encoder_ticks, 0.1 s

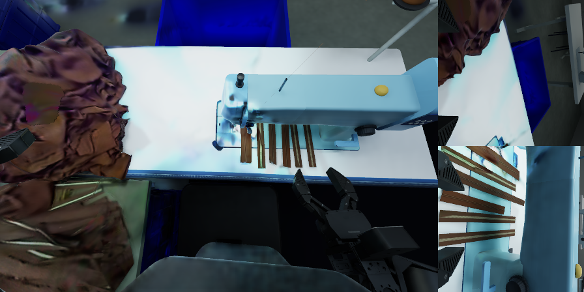R joints 52 -74 43 -142 -17 -22 -67, 190 -222 71, 87 7 -49, 8 -100 0, 81. L joints 38 25 80 -147 25 64 -75, 262 442 243, 73 -33 -59, -40 -92 1, 108. Camera 147 27 522, 23 4 -97, 3 -100 -4
2641,1206,2541,434,1853,1803,1284,81,2475,2327,2960,377,2335,2780,1199,108

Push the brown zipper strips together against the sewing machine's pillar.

2654,1188,2543,436,1857,1786,1274,86,2475,2327,2960,377,2335,2780,1199,108
